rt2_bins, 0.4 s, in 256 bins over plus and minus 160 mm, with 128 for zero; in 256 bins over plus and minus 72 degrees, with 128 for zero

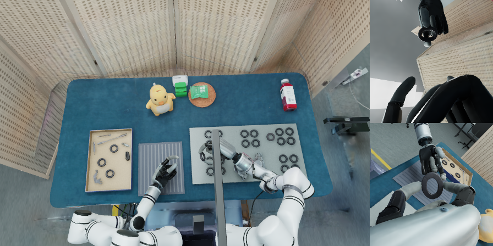R 333 -46 203, -25 88 -41, 76 44 48, 37, tips 23 97 116, 18 129 142, -2 80 88, -16 86 79, -35 85 78. L 321 74 170, 54 -65 54, 66 -7 -75, 54, tips -8 84 128, 4 128 154, 10 74 84, 22 85 73, 39 88 65. Camera 58 49 1342, 36 -2 -93, -4 -100 0

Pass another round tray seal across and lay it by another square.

0 126 38 109 95 134 96 173 128 128 128 128 128 128 128 128 128 128 128 128 128 128 128 139 217 106 189 128 115 103 128 128 128 128 128 128 128 128 128 128 128 128 128 128 128
